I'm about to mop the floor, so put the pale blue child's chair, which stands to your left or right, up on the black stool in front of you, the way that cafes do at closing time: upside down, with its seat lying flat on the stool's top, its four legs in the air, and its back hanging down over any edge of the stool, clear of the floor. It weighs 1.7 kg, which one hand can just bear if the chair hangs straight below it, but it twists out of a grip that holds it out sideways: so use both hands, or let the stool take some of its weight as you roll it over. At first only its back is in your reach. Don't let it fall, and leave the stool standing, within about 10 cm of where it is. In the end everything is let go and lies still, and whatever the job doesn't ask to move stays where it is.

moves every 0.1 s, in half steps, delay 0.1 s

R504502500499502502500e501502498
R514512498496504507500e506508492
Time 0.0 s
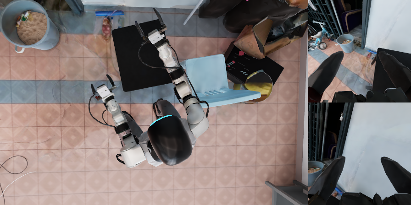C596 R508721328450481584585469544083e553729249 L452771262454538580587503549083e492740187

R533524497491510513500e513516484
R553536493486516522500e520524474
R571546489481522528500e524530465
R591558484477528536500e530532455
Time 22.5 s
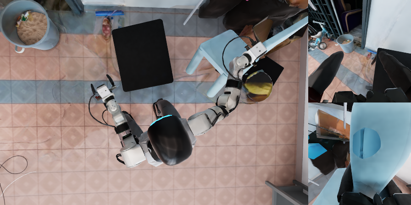C596 R650736301585524548553475419028e597713237 L452771262454538580587503549083e492740187

hold
hold
hold
hold
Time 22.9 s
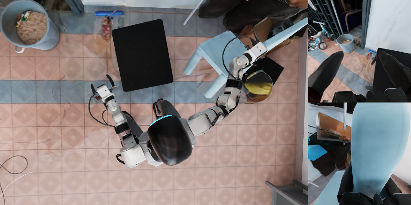C596 R650735301585523548553475419028e597713237 L452771262454538580587503549083e492740187

hold
hold
hold
hold
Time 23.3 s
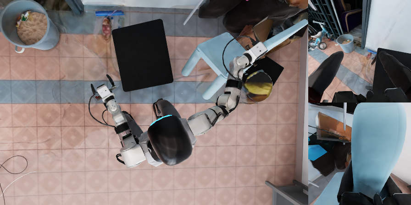C596 R650735301585523548553475419028e597713237 L452771262454538580587503549083e492740187

hold
hold
hold
R499494502 L499498502
R500488504 L500496504500502500500
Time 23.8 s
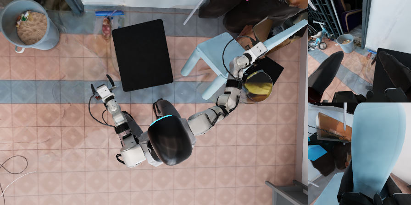C596 R650735301585523548553476418028e597712237 L452771262454538580587503549083e492740187

R497474510 L501490507503504499500
R495464513 L500486509504504500500
R495452518 L498482513505504498500
R494444521499502502490 L499478515505506498500
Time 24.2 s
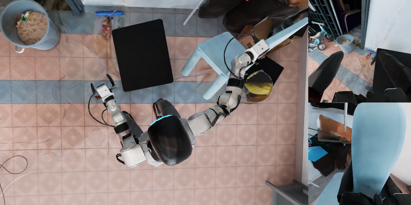C596 R649729303585523548553475419028e597709239 L452770263456538581588502547083e491740187

R493434523499504502490 L500474518505506498500
R493430523499506502490 L500472518508508497500
R495456513497504501490 L499480515505506498500
R494458512494504499490 L499478515505504498500
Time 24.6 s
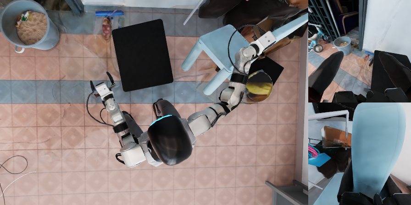C596 R648715309585522548552478417028e596703244 L452766266459535584590499544083e490740188

R491452513491506500490 L503474517505506498500
R490446515491506500490 L501472516508506497500
R487440516495504497490 L502468519508508497500
R483438520493502496490 L504464522508508497500
